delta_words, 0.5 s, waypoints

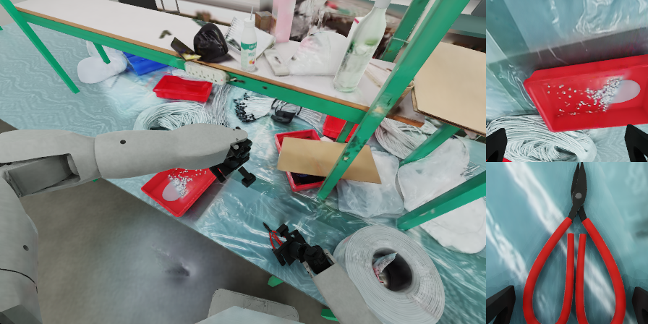R 163 870 201, -37 82 44, 77 1 64, 88. L -59 608 402, -22 95 21, -71 -1 -71, 89. Base. Head 12 54. Camera 886, 0 81 58, 100 0 0

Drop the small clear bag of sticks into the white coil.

R right 18 up 85 near 15 tipaway 4 cw 1 tipleft 2 open 1 L tipaway 0 open 1 B500500500
